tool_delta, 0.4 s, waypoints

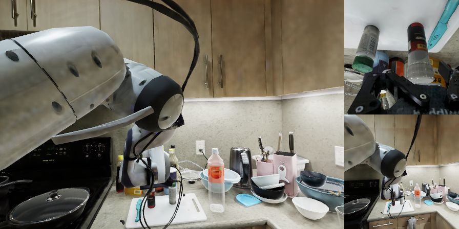R -113 370 852, -10 79 61, -98 1 -18, 81. Camera 493, 0 1 100, 100 3 0

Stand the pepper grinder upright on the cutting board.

R501505422499501501499
